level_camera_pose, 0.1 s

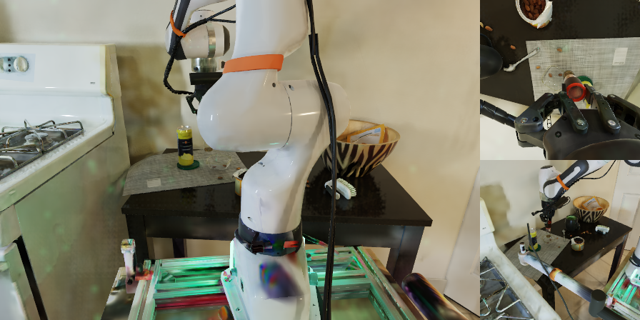R -109 304 1077, 1 100 2, -97 2 -22, 38. Camera 501, 0 38 92, 100 -1 0
R473576519501600502403502478038

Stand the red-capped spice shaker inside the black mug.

R492569520500600500403500475000
